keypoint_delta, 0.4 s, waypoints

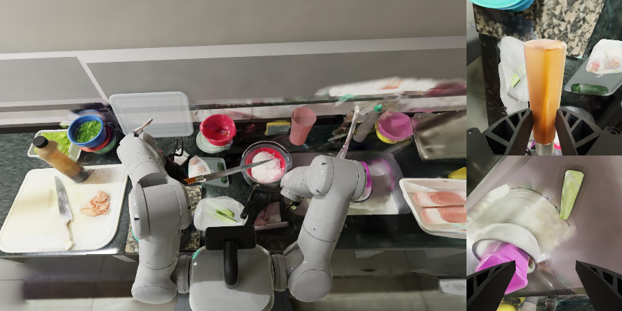R 338 1053 468, 44 84 31, -79 20 58, 63. L -187 879 420, 41 91 2, -26 10 96, 27. Camera 1136, 0 85 52, 100 0 0

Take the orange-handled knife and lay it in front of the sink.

R477433515468527455502499504 L500500500507497474493503526
